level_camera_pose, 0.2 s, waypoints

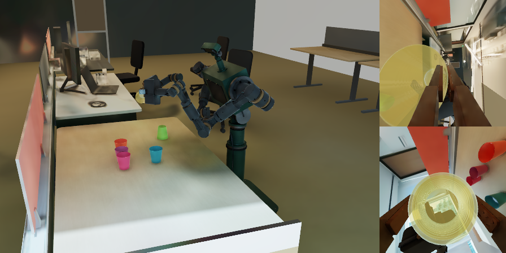R -284 549 2065, -57 20 -80, 36 93 -2, 64. L -287 513 2011, -69 15 70, -2 -98 19, 4. Base. Head 12 49. Camera 882, 0 34 94, 100 0 0
R429637766443520420536593498064 L428628753431515570498402519004 B500500500 E500500

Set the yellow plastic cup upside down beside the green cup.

R429637766443521421536593498055 L428628753431515570498402519000 E500499
